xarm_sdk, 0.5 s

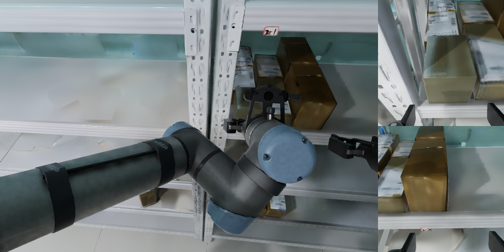R 448 -368 104, 82 1 -57, 2 -100 0, 87. L 512 -145 68, 78 2 -63, 2 -100 0, 87. Camera 76 -43 530, 66 10 -75, 13 -99 -3
right.set_servo_cartesian([448.1, -368.1, 103.6, 179.8, -55.0, 1.2])
right.set_gripper_position(845)
left.set_servo_cartesian([511.7, -144.6, 67.6, -179.6, -51.3, 0.8])
left.set_gripper_position(845)

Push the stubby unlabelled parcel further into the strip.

right.set_servo_cartesian([448.1, -368.1, 103.6, 179.7, -55.0, 1.2])
right.set_gripper_position(850)
left.set_servo_cartesian([508.8, -142.7, 70.7, -179.8, -51.3, 1.0])
